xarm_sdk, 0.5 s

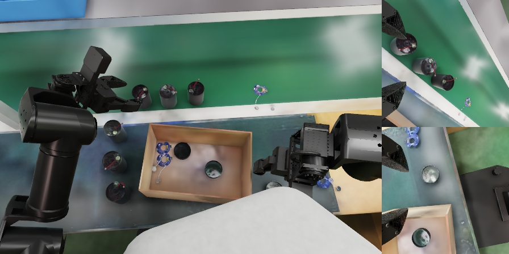R 272 -204 166, 1 0 -100, 27 96 0, 64. L 549 176 179, 45 -52 -73, -76 -65 -1, 74. Camera 148 28 861, 38 -2 -93, -7 -100 0
right.set_servo_cartesian([271.8, -203.8, 166.3, 179.9, 0.4, 164.3])
right.set_gripper_position(593)
left.set_servo_cartesian([549.2, 175.8, 179.0, -179.5, -43.0, -49.9])
left.set_gripper_position(683)

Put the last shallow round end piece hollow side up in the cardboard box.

right.set_servo_cartesian([263.2, -227.2, 143.8, 180.2, 0.3, 170.3])
right.set_gripper_position(584)
left.set_servo_cartesian([566.3, 148.0, 171.8, -179.9, -40.0, -52.7])
left.set_gripper_position(682)
